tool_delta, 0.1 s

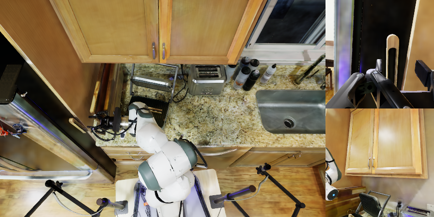R -402 1056 474, -100 -9 0, 1 -8 100, 51. Camera 1438, 0 88 47, 100 0 0

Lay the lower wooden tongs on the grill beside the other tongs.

R501499523500500500499
